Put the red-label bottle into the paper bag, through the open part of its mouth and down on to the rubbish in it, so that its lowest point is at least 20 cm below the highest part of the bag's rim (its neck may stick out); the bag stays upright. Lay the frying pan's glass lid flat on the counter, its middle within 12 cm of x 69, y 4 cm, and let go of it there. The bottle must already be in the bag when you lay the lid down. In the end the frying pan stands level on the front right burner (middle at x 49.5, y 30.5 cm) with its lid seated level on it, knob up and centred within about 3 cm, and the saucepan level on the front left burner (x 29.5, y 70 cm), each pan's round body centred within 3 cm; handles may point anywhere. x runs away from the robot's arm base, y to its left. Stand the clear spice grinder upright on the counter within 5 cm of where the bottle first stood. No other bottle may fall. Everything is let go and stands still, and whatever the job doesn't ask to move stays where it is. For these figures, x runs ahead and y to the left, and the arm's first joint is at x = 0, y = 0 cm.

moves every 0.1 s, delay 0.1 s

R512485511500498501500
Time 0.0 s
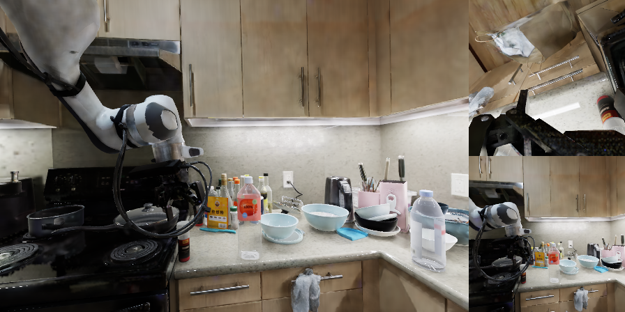C501 R465551385516599503406514531089e428437276

R525470522499496503500
R537457533498493504500
R543450539498492505500
R544450542497492506500
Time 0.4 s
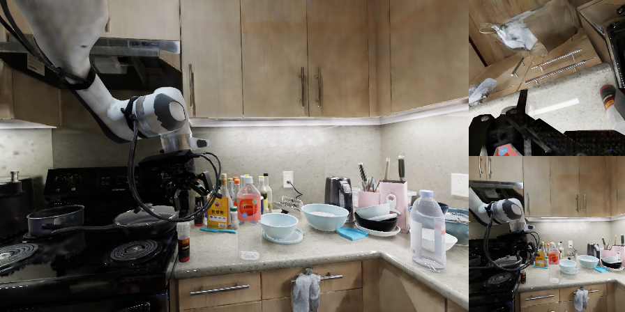C501 R471543389515599504405514527089e430437278

R543452543497492507500
R543456545497492507500
R544459548497491507500
R542467546497492507500
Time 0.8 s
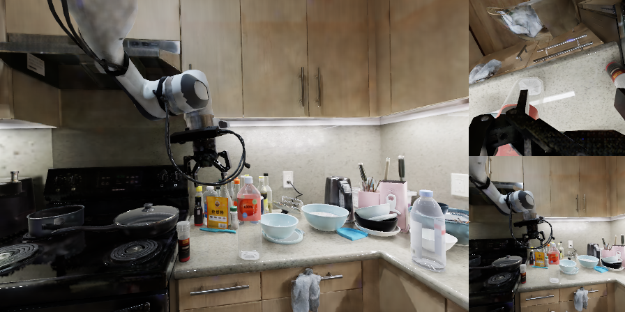C501 R484528400512599504403511520089e435437287

R539473544497492506500
R537478541497493506500
R536482540498493506500
R536484540498493506500
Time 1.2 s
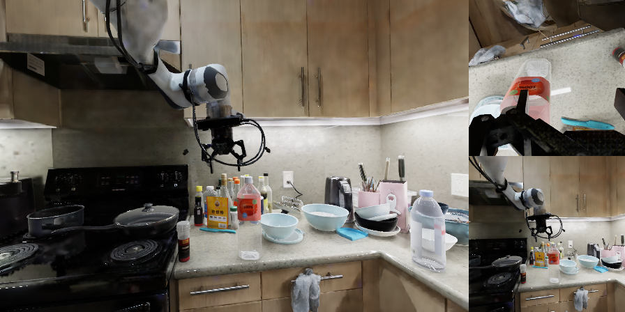C501 R495520411508600502401507513089e442440299

R535486538498494506500
R527490531499495505500
R523493528499495504500
R520494524499496504500
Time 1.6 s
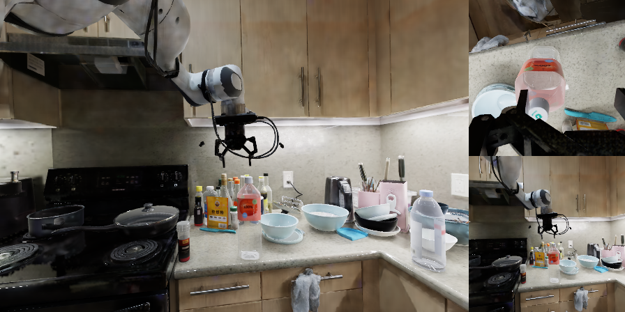C501 R504516419505600501400505509089e449445310

R518494522499496504500
R516494519500497504500
R514495517500497504500
R512495514500497503500
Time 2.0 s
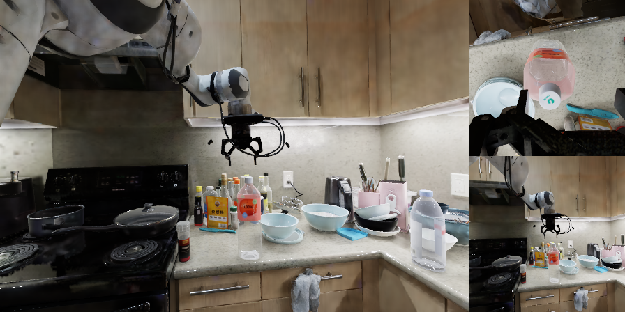C501 R509516424503600500400503506089e453449316

R510495513500497503500
R509495511500498503500
R509495511500498503500
R509496510501498503500
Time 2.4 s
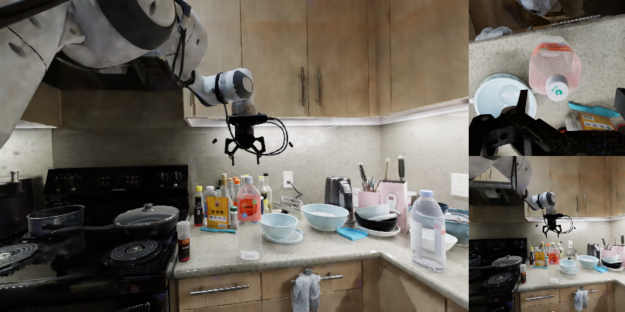C501 R512515427502600499400503505089e456452320

R506496508501498503500
R504497506501498503500
R502497504500498502500
R501496502
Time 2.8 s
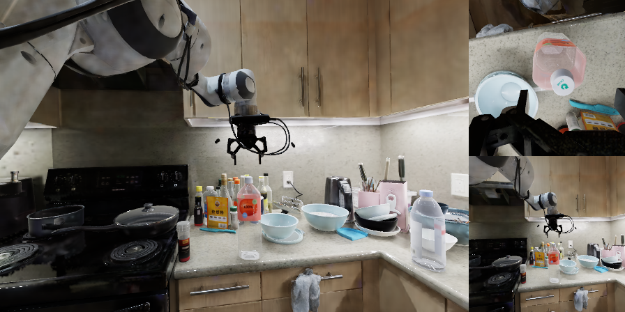C501 R514515429502600499400502504089e457454322

R500496502
R500496502
R500497502
hold
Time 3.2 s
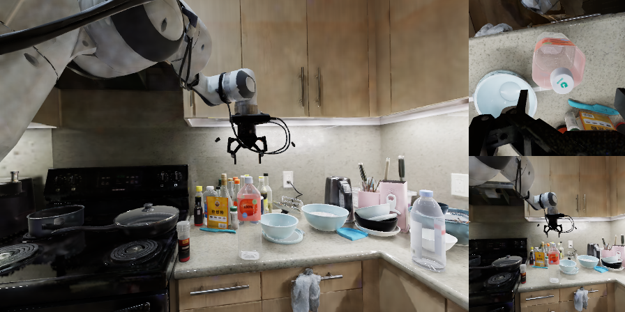C501 R513515429501600499400501503089e458455323

hold
hold
hold
hold
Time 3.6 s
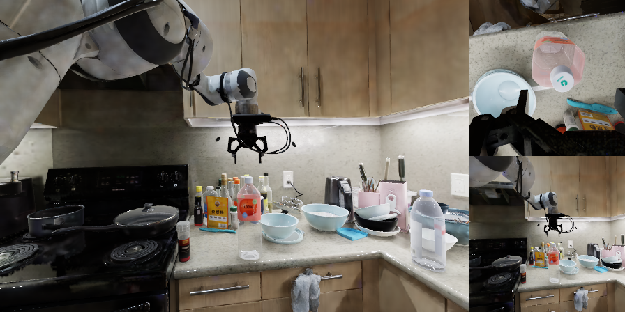C501 R514514430500600499400500502089e458455323

hold
hold
R501515501500500500479
R502529504501501501479
R503531504501501501482
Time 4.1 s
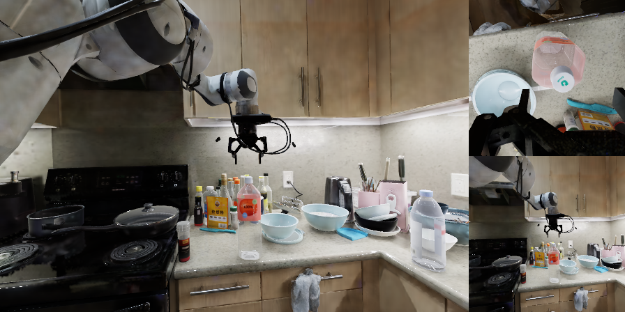C501 R514516430500600499400500502081e458456324

R503539504501501500482
R503543503501500499490
R501535502502500499491
R500523501
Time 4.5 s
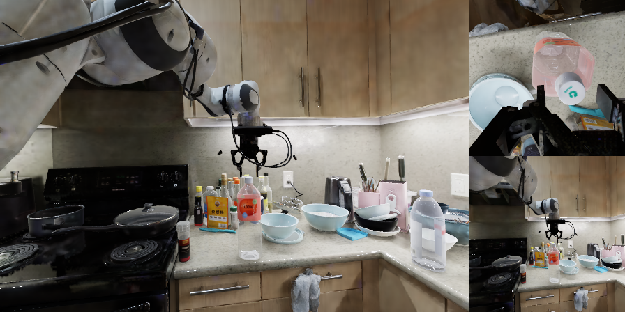C501 R515526431499600499400499503058e459457325

R499511500
R499503499
hold
R499500499502500499460
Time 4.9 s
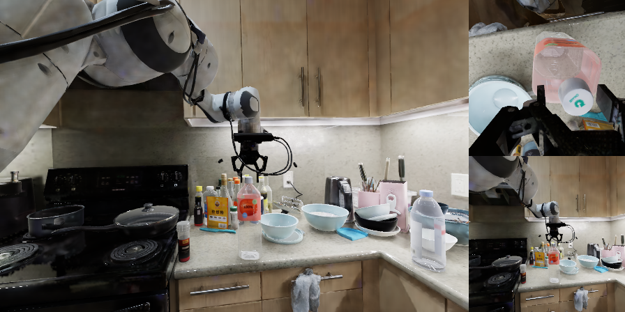C501 R515531431499600499400499503058e460458325

R499500499502500499460
R498500498501500499460
R497499497501500500460
R497499497500500500464
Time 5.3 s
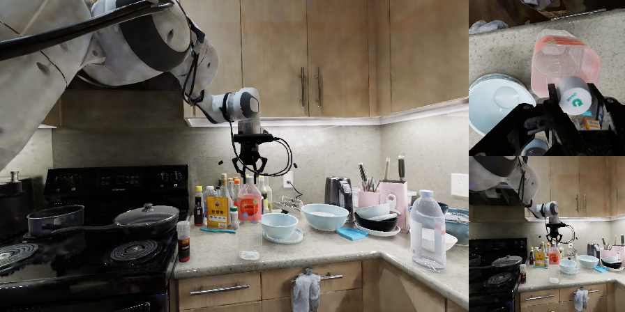C501 R515531432499600500400499503034e459457325

R498499497500500500468
R499499499500500500468
R500499500500500500468
hold
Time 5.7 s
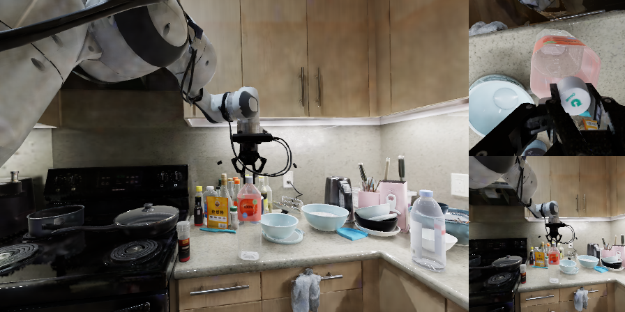C501 R515531431499600500400499503032e459456324

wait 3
R502485493
R503469484
R506470470
R507476457499499500490
R507487449
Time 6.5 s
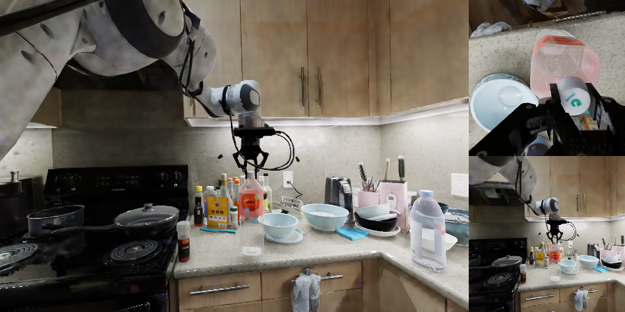C501 R517525427500600501400500503032e458454321

R503496457498498501490
R503501457
R504503457
R506504453500498500490
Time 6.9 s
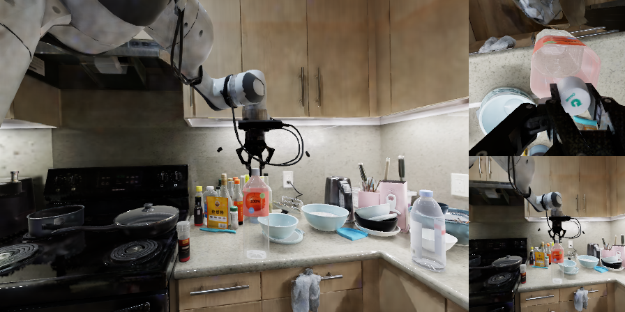C501 R519522415500600500400500502032e456448313

R505503461
R505503460
R505504458
R507505454501498500490
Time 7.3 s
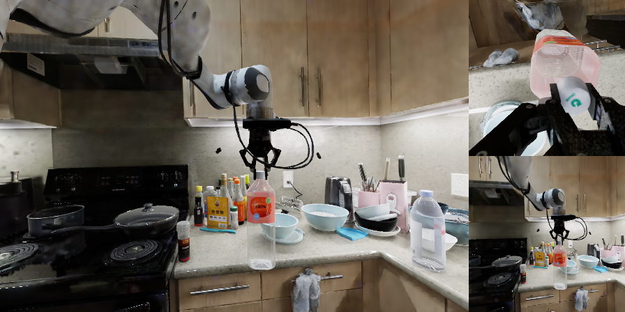C501 R522523403500600499400500500032e453444306

R505504463
R505511465
R504518466
R505526464501498500490
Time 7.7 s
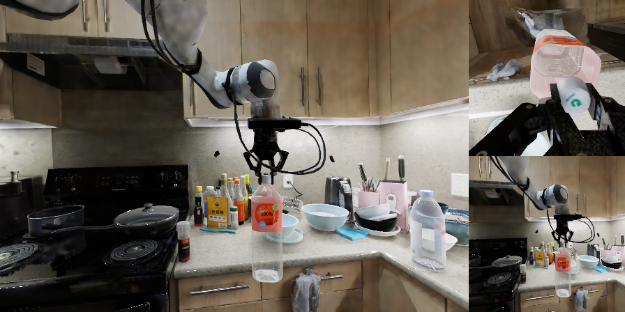C501 R525526392500600499400500499032e450441299

R504521472
R503526479
R501531486502498500490
R501539489
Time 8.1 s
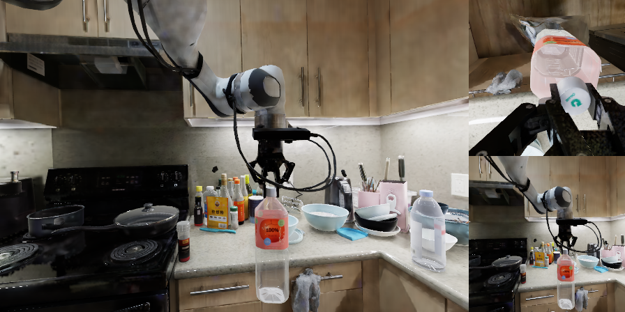C501 R526534384499600499400499498032e449440296

R501531492
R502533494
R503536497501498500490
R504543499
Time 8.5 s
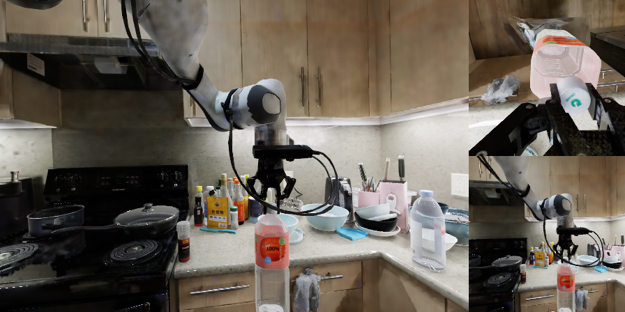C501 R525545381499600500400499496032e449440296

R505536500
R506539501
R507541501
R507545501500498500490
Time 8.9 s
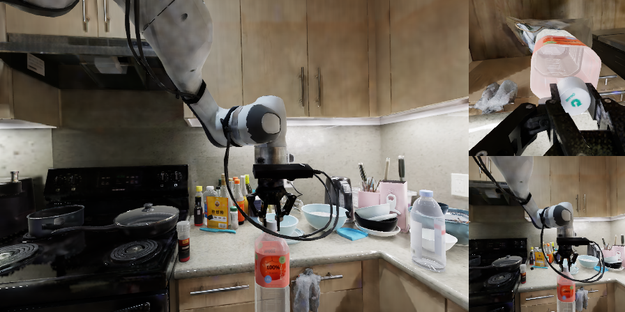C501 R525556379499600500400499495032e451441298

R506537501
R506539502
R507540502
R507543502501498500490
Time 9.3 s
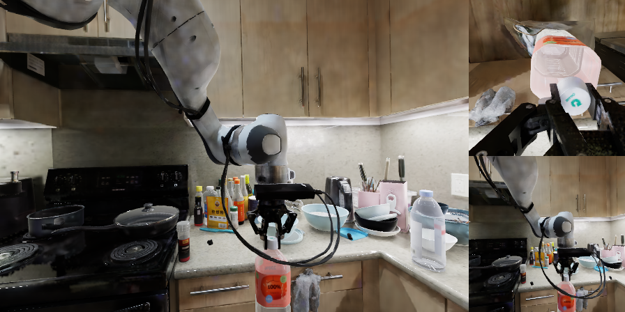C501 R525568378499600500400499494032e455443302

R506537502
R506534502
R506530503
R506526503
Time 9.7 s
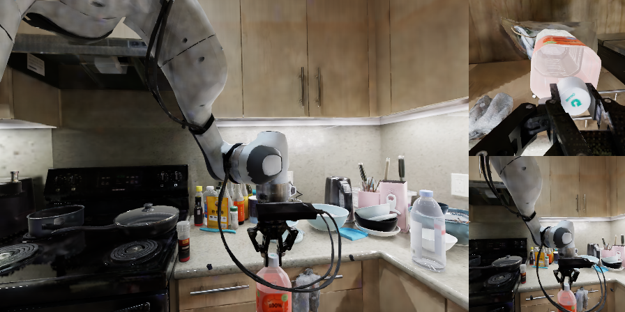C501 R525579377499600500400499493032e458446306

R506523504
R505520504
R505517504
R505514504
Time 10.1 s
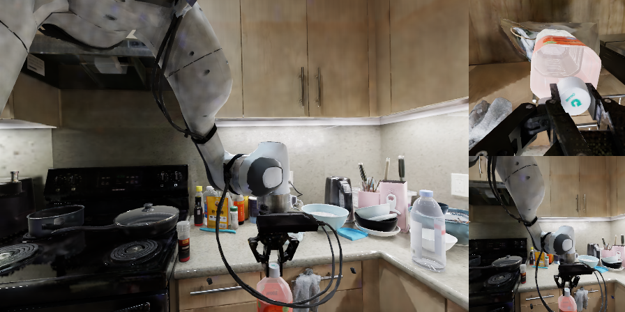C501 R526585377499600500400499493032e461448309

R505513504500498500490
R505513505
R504513505
R504511505
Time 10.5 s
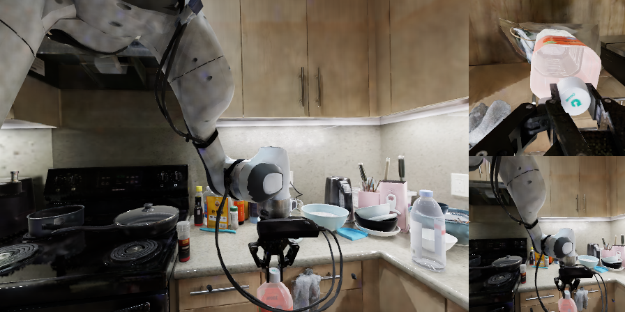C501 R526588376499600500400499492032e462449310

R504508505
R504505505
R504504506
R504503506
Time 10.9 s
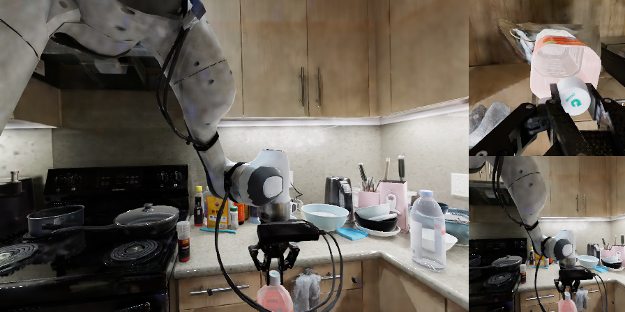C501 R526589376499600499400499492032e463450311

R504503506
R504503505
R504502504
R503501503
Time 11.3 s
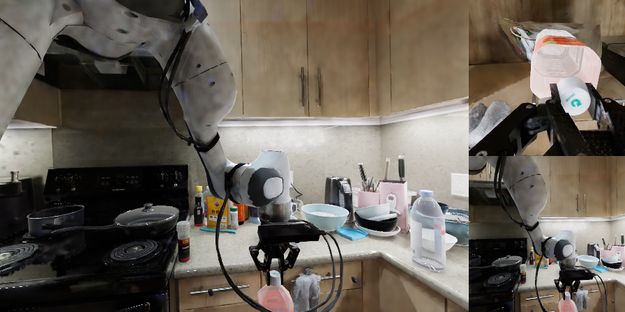C501 R526590377500600500400500491032e463450312

hold
hold
hold
R498499499
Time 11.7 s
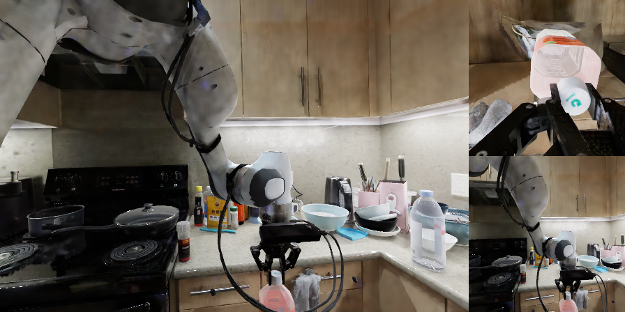C501 R527591378499600500400499491032e464451313

R498499498
R498499498
R499499498
R498499498
R498499498
R498499498
R498499498
R498499498
R498499498
R498499498
R499499499
R499498499
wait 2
R499511501
R499525503
R500540504
R503551506
R505549506
R507552507
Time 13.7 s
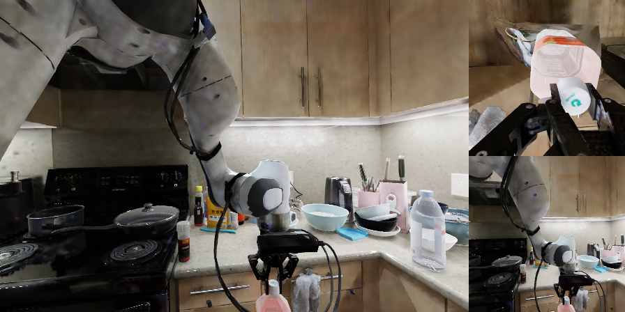C501 R525598377498600499400498491032e466454315

R508553508
R509548509
R510551509
R510554509
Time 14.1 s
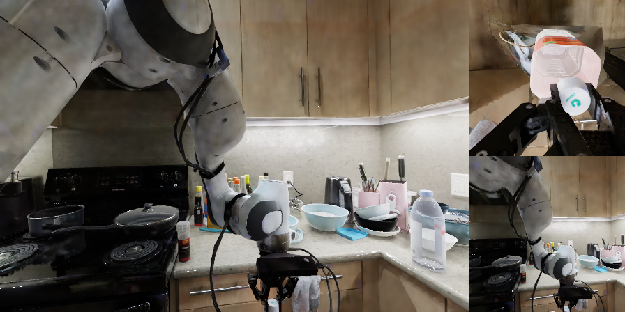C501 R524611377498600499400498491032e471460321

R509550509
R509554508
R509556508
R509552507
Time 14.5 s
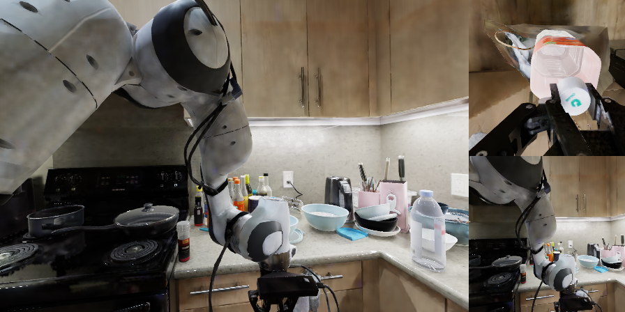C501 R525623377498600499400498491032e476468325

R509555507
R508554507
R508551507
R508540507
